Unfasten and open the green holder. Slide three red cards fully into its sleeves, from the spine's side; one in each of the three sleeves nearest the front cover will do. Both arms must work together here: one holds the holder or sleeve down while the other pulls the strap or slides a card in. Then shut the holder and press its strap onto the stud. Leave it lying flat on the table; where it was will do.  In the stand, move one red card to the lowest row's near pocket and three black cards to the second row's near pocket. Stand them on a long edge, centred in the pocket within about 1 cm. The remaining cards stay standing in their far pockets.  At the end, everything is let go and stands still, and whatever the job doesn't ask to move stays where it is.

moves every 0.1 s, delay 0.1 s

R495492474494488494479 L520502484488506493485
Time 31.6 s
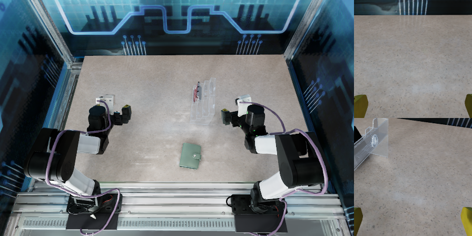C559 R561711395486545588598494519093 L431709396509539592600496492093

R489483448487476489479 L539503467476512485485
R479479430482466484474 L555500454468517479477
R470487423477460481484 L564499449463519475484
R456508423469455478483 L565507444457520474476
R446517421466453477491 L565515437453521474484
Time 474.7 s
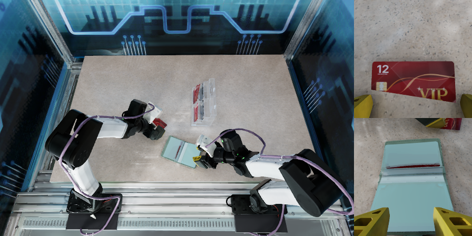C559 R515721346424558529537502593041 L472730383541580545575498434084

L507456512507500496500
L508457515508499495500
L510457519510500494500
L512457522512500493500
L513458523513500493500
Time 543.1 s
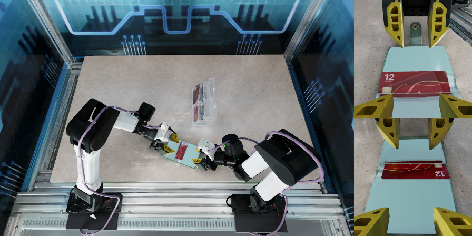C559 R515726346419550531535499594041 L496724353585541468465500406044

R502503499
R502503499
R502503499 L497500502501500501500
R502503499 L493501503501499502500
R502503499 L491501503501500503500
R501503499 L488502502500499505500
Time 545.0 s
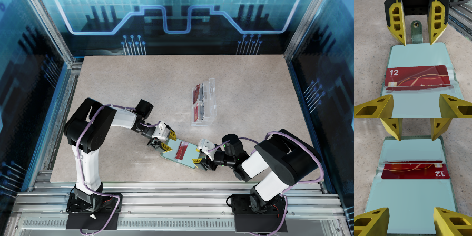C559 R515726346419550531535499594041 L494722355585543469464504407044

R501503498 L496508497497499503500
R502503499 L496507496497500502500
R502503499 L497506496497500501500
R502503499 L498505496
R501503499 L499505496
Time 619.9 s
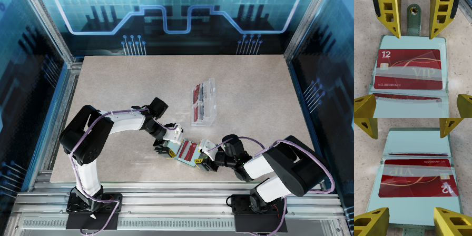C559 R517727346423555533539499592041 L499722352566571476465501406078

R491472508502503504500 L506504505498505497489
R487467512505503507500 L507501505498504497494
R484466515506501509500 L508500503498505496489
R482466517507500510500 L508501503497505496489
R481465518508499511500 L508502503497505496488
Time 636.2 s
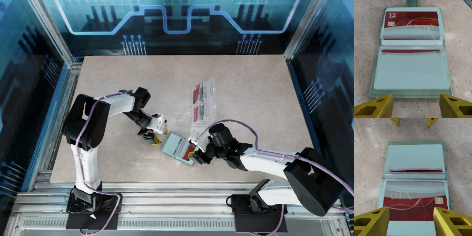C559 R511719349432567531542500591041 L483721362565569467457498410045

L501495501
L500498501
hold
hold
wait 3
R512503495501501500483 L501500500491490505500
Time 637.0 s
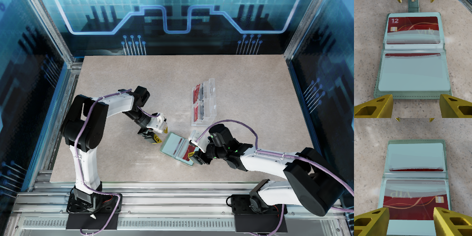C559 R511719349433567531542500591041 L483720362566568468457500410045

R524506490501502501483 L502499500481481510500
R529508490501502502479 L502498500473472514500
R523505492502500503488 L503497500469468516500
R512508493502497502488 L503498499467466517500
R504509493502495502494 L503498499466465518500
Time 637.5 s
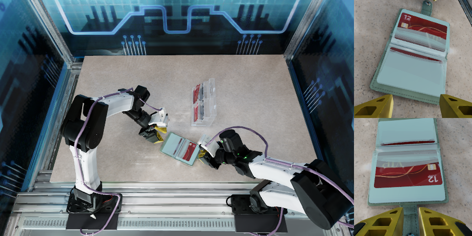C559 R522724346436568534547501588011 L484719363566568468481475405045

R498507497503495503500 L502497499466465518500
R496506500503496504500 L502497499466465519500
R495505502503496504500 L503497499466465519500
R494503503504497504500 L504498499466465519500
R494500503504497503500 L504500498466465520500
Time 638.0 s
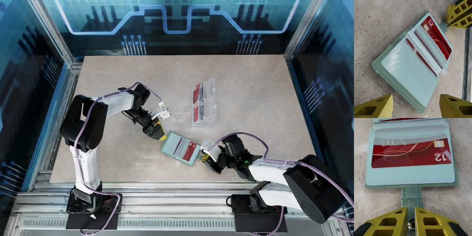C559 R524729343435569533546501589005 L484718363566568468522442422045

R496500501502497502500 L504501498466465520500
R497500500501497501500 L503504499472471517500
R497501499 L503507499478477514500
R498501498 L503513499487486510500
R498501498 L504518498493492508500
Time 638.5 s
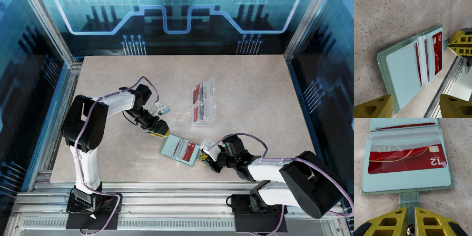C559 R523729345434566534546499589005 L485717362566568467558427465045

R498501498 L504518499497496506500
R499501498 L502518500499498505500
R499501498 L500518500499499504500
R500501498 L500518499500499504500
R500501498 L500518499500499504500
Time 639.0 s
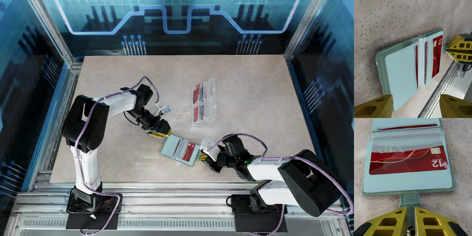C559 R522729345433566534544499590005 L486717362566568467561426470045

L500518499500499504500
L499517498499500504500
L498515498499500504500
L497511498499500503500
L498505499
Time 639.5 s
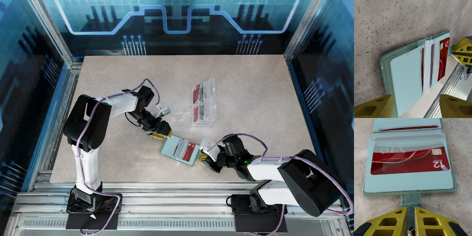C559 R522729344432566533543499590005 L486721362565569468563428471045

hold
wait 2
L501501497
L501502494
L501502494
L501501494
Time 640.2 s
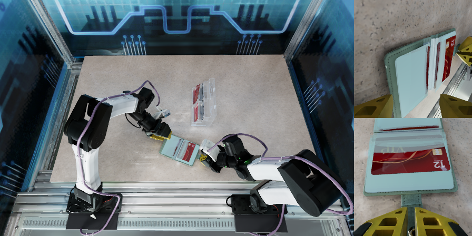C559 R522729344432565533543499590005 L486722362564570468564429471045

L501500495
L502500496
L502499496
L504496499
L504496500
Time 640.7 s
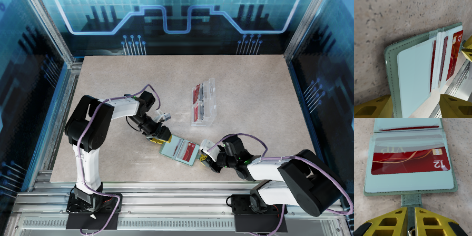C559 R522729344432566533543499590005 L486725359563570466564429472045

L503495501
L502494501
L501494501
L500494501
L500494501
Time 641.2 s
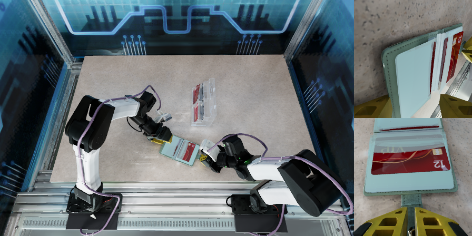C559 R522729344432566533543499590005 L487725358563570467564429472045

L500494501
L500494501
L500495501
L501495501
L501497501
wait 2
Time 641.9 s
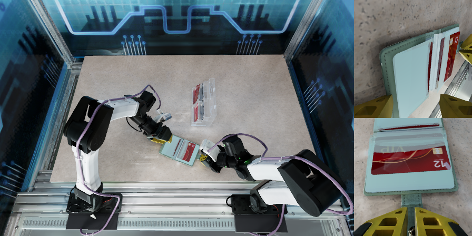C559 R522729344432566533543499590005 L487724359564570468564429471045

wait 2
L502500499
L503500499
L503500499
L504499498
L504499498
L504499498
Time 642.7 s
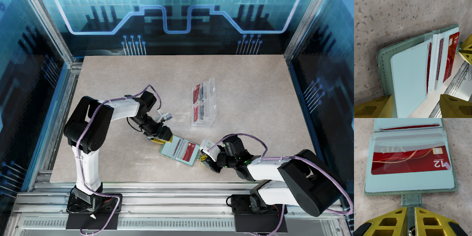C559 R522729344432566533543499590005 L488724358564570468564429471045

L504500498
L502500499
hold
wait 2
L502500499
L503500499
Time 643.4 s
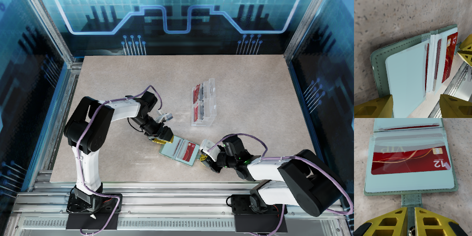C559 R522729344432566533543499590005 L489724358564570468564429471045

L504500498
L504500498
L502500499
hold
hold
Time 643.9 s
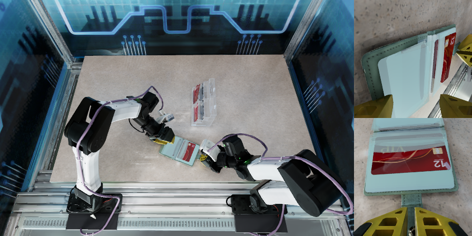C559 R522729344432566533543499590005 L490724357564570468564429471045

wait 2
L500500500
L501499499
L502498499
L502498499
L503497499
L503497499
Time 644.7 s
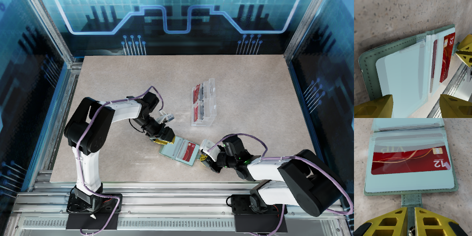C559 R522729344432566533543499590005 L490723357564570468564429471045

L503496499
L503495500
L502494500
L502494500
L502493500
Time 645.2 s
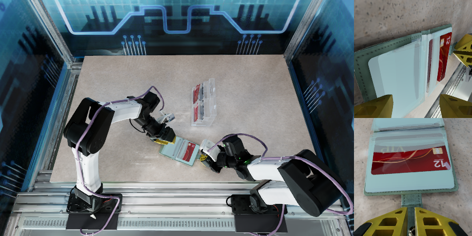C559 R522729344432566533543499590005 L491722357564570468564429471045

L503493499
L502494500
L502495500
L501496500
L501497500
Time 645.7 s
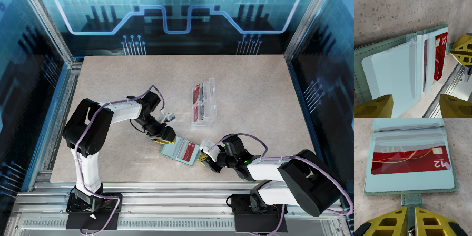C559 R522729344432566533543499590005 L491721357564570468563429471045

L501497500
L501497501
L500497501
L500497501
L501497502
L501497502
L501498502
hold
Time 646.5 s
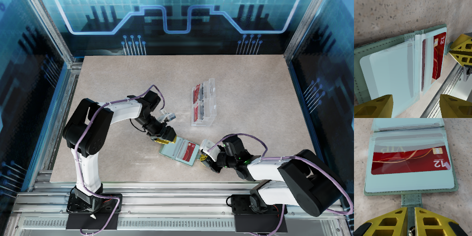C559 R522729344432566533543499590005 L492721357564570468564429471045

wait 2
L497502502
L494504503
L493505504
L494506503
L493508504
L493510503
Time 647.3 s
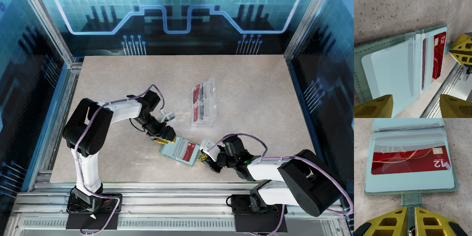C559 R522729344432566533543499590005 L491720357564570468564429471045

L494512502
L495512501
L496513500
L496513500
L496514500
L496514500
L496514500
L496514500
L496514500
